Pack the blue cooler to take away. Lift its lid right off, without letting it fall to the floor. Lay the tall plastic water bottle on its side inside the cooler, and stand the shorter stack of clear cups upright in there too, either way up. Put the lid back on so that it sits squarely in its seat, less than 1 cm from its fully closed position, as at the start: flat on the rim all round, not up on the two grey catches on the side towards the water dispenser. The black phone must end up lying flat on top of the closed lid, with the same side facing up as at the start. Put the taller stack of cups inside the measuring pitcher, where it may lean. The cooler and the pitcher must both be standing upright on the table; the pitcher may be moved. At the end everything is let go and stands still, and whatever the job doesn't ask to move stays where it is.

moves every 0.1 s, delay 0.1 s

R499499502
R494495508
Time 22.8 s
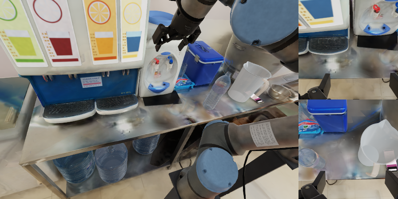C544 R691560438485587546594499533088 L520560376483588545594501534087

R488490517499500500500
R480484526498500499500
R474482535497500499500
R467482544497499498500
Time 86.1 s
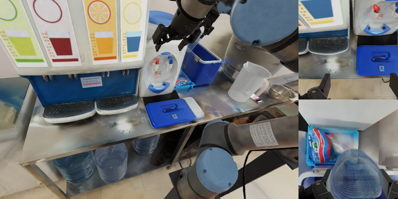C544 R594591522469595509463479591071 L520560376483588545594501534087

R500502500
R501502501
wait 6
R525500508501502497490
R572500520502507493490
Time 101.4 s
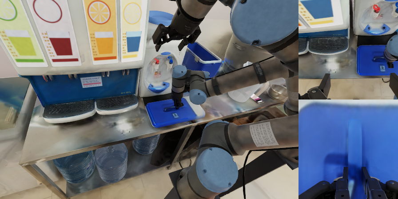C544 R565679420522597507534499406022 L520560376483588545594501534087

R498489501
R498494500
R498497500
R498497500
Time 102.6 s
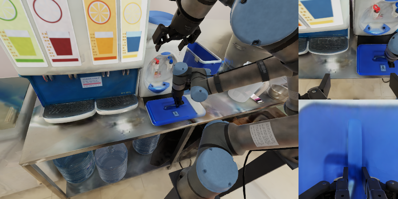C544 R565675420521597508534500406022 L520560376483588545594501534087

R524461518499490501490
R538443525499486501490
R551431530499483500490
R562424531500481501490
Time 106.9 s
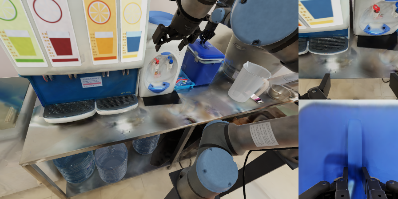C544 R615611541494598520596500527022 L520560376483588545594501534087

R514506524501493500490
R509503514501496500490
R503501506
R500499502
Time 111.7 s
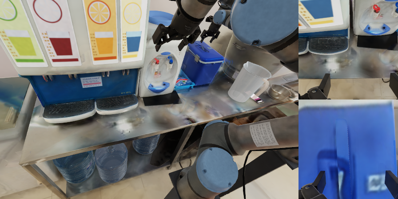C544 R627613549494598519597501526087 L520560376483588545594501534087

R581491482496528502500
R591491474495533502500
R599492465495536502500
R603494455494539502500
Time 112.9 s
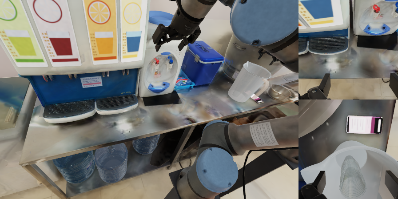C544 R728616490503600497539496408087 L520560376483588545594501534087

R545515420496532499500
R536515429496528499500
R526513441497523499500
R518510456498517499500
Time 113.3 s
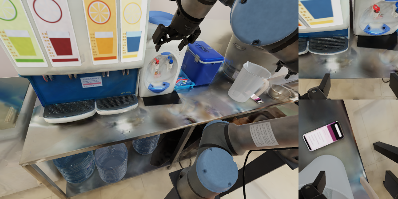C544 R745622462502599490500490400087 L520560376483588545594501534087

R510505473499510499500
R504502489500504500500
R501500497
hold
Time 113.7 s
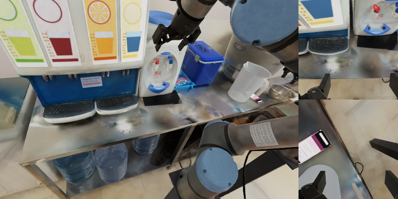C544 R748625453501599489488489401087 L520560376483588545594501534087

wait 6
R501502503500501500500
R501509509500506499500
R503520517501512499500
R504530525502518498500
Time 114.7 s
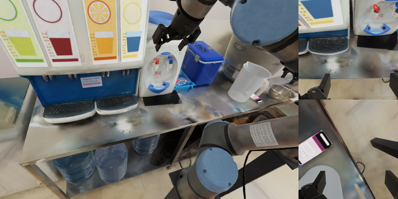C544 R749626454501599489484489402087 L520560376483588545594501534087

R505540530503523498500
R505548532503527498500
R507554532503530498500
R507558531503531499500
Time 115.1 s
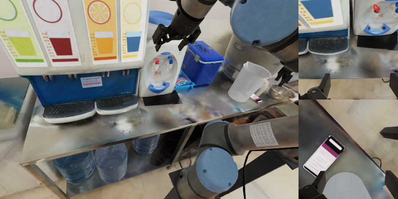C544 R751641465501600493455494411087 L520560376483588545594501534087

R507560529503532499500
R506560525503531499500
R506557521502530499500
R506552516502526499500
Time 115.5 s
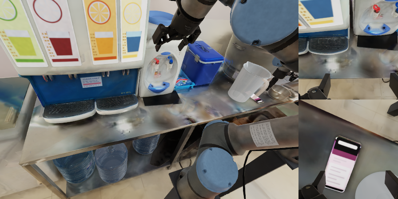C544 R753662476500600497424498435087 L520560376483588545594501534087

R505544512502522500500
R503533508502517500500
R502522504501511500500
R501510501500505500500
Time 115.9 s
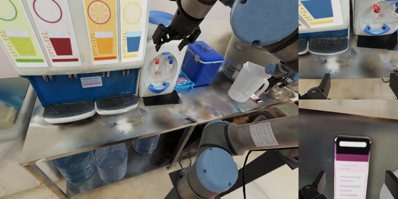C544 R754677480500600500410500457087 L520560376483588545594501534087

R501503500
hold
hold
hold
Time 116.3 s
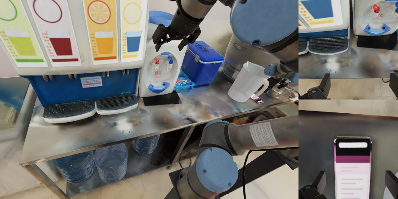C544 R755678480500600500409500459087 L520560376483588545594501534087

R501498496502500501500
R503495491505500502500
R505492487507500503500
R506491487507500502500
R505491487506500502500
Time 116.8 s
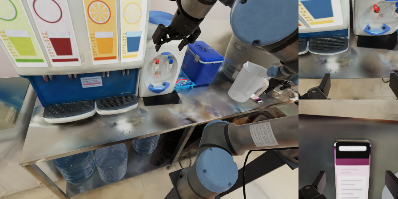C544 R756677477497600505409500460087 L520560376483588545594501534087

R505491487506500502500
R505492488509500504500
R506493488512500505500
R505494489512500505500
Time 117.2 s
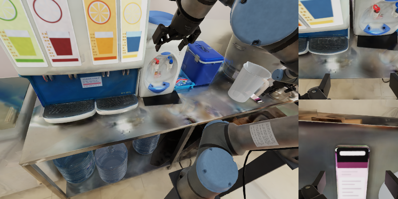C544 R758674473493599515408500460087 L520560376483588545594501534087

R502497494514500506500
R500501498516500507500
R498506503517500507500
R498508506514500506500
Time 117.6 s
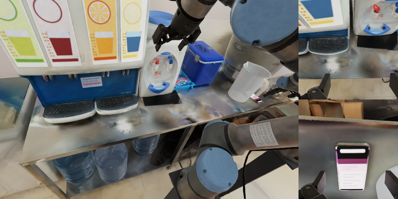C544 R759673471485593533408500460087 L520560376483588545594501534087

R497508507511500505500
R497507506509500504500
R497507505508500503500
R497507506507500503500
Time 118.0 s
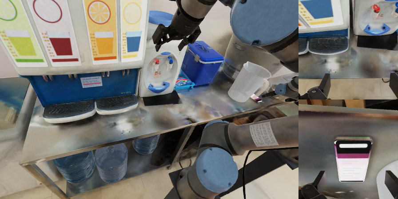C544 R758676474480586546408500460087 L520560376483588545594501534087

R498506505506500503500
R498505505505500502500
R499504505505500502500
R499503503503500501500
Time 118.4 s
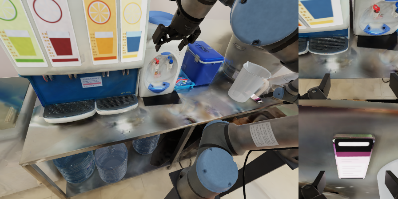C544 R757678476477582553408500460087 L520560376483588545594501534087

R499503503503500502500
R499502503503500501500
R498503504503500502500
R499503503503500501500
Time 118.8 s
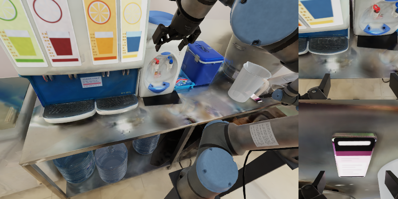C544 R756679477475579556408500460087 L520560376483588545594501534087

R499503503
R499502502503500501500
R499501502
R499502502502500501500
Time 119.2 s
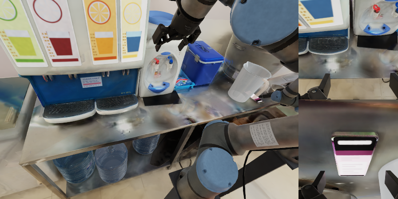C544 R756679478474577559408500460087 L520560376483588545594501534087

R499502502502500501500
R499502503
R499502502502500501500
R500502503502500501500
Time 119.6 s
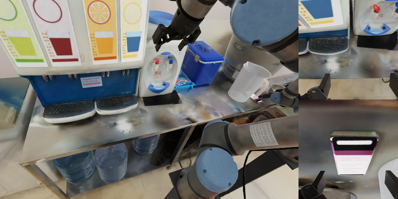C544 R756680478473575560408500460087 L520560376483588545594501534087

R499502502
R500502502502500501500
R499502502502500501500
R499502502503500501500
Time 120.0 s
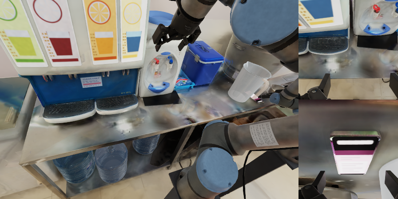C544 R755681479472573562409500460087 L520560376483588545594501534087

hold
hold
hold
hold
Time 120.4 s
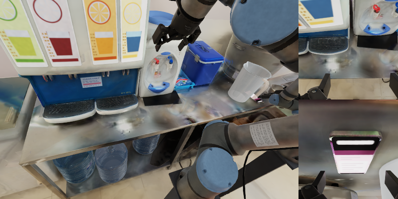C544 R755681480472572564409500460087 L520560376483588545594501534087

R499504504
R497509508
R496512510
R495513510
R496510508
R496511508
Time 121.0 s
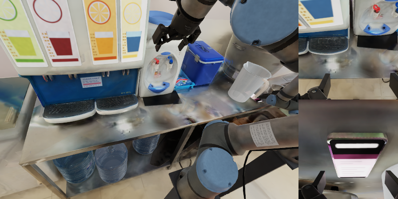C544 R754685483472572564408500460087 L520560376483588545594501534087

R497511507
R497512508
R497510507
R497509506
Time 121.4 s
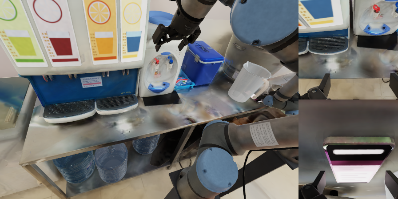C544 R753689485472572564408500460087 L520560376483588545594501534087

R497508505
R498505503
R499502502
hold
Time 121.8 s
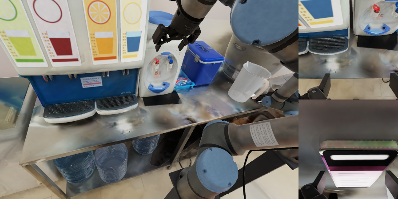C544 R752692487472572564408500460087 L520560376483588545594501534087

hold
R500501500500501500460
R500501500500501500460
R499500500500500500460
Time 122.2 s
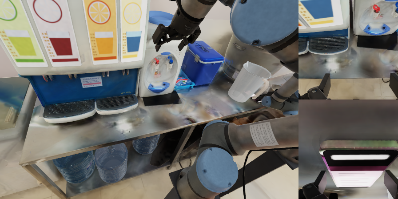C544 R752692487472572564408500460081 L520560376483588545594501534087

R499500499499500500460
R499500499499500500460
R500500499500500500460
hold
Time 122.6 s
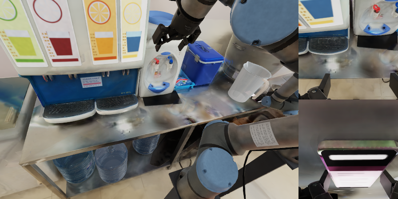C544 R752692487472572564408500460076 L520560376483588545594501534087

hold
hold
hold
R502495498
R504490495
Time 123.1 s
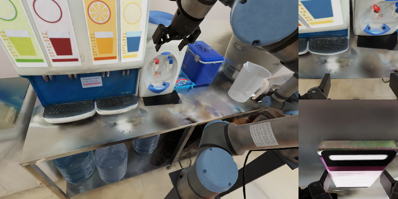C544 R752692487472572564408500460076 L520560376483588545594501534087

R505485494
R504483494
R503483494
R502487496
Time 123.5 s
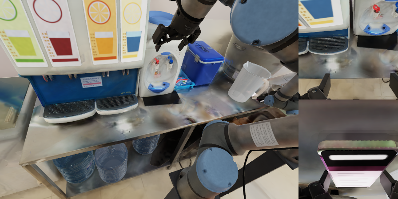C544 R753687484472572563408500460076 L520560376483588545594501534087

R501493498
R501497500
hold
R500498501
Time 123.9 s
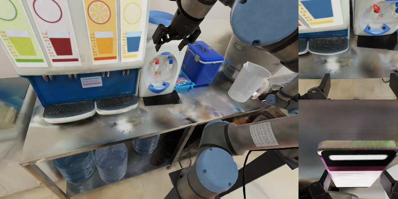C544 R754685483472572563408500460076 L520560376483588545594501534087

R500498502
R500498502
R500498501
hold
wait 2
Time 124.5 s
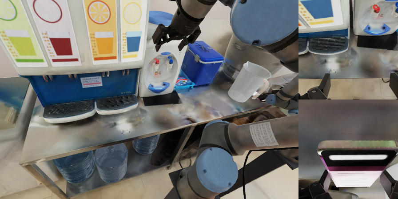C544 R754685484472572564408500460076 L520560376483588545594501534087

hold
R500497501
R502487503
R505473505
R508457507
R509444507
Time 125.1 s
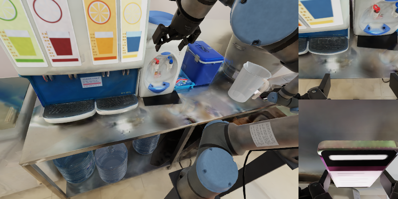C544 R755678485472572564408500460076 L520560376483588545594501534087

R509432504
R509423500
R507416494
R505413487
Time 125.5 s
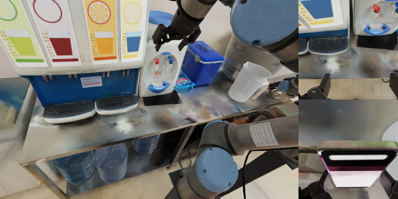C544 R758653486472572564408500460076 L520560376483588545594501534087

R502412479500500499490
R500414472
R496419467
R494426463
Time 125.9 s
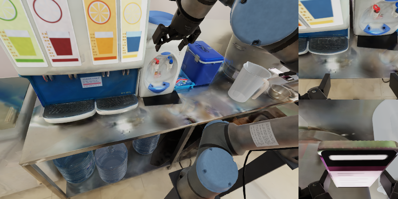C544 R759622478473572563408500460076 L520560376483588545594501534087

R492434462
R491444463500499499490
R491456467
R493468474
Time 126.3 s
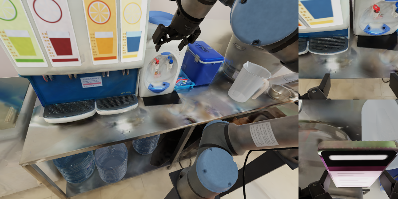C544 R756598464473572563409501459076 L520560376483588545594501534087

R496481484
R498492493
R499498499
hold
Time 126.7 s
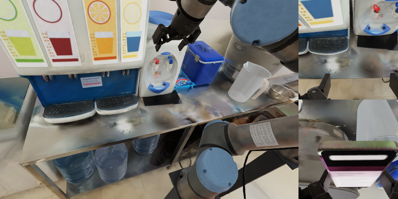C544 R754592458473572563409501459076 L520560376483588545594501534087

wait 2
R497500505500498500490
R489499519499493499490
R474498539498484498490
R457499559497476497490
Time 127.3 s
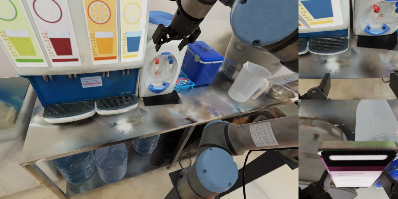C544 R752591462470573561411502454076 L520560376483588545594501534087

R440501572497469497490
R423506581497464497490
R405511583497460497490
R388517580498457498490
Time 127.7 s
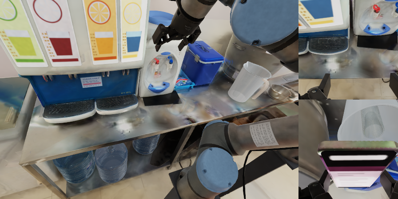C544 R728592488452577543436503423076 L520560376483588545594501534087

R375523572498456499490
R367529560499457500490
R364533545499459501490
R368535529499462502490
